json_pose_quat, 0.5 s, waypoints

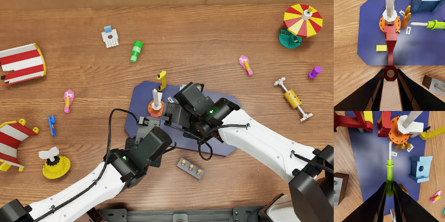R 277 -41 79, 27 12 -95, 94 -24 24, 13. L 217 89 60, 49 -10 -87, -21 -98 -1, 27. Camera 30 36 886, 33 -1 -94, -2 -100 0
{"right": {"position": [0.277, -0.041, 0.079], "rotation": [0.038, 0.775, 0.613, 0.146], "gripper": 0.013}, "left": {"position": [0.217, 0.089, 0.060], "rotation": [0.023, 0.961, -0.103, 0.257], "gripper": 0.027}}

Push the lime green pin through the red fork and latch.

{"right": {"position": [0.276, -0.042, 0.068], "rotation": [0.002, 0.775, 0.621, 0.116], "gripper": 0.009}, "left": {"rotation": [0.024, 0.961, -0.102, 0.257], "gripper": 0.000}}
